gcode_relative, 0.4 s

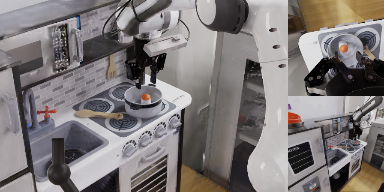R 637 -226 107, 2 0 -100, 19 98 0, 53. Camera -245 697 809, 60 -62 -51, -72 -69 0

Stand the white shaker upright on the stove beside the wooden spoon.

G91 G1 X-0.3 Y-0.5 Z-38.2 A-0.1 B-0.6 C-0.1 S53.6
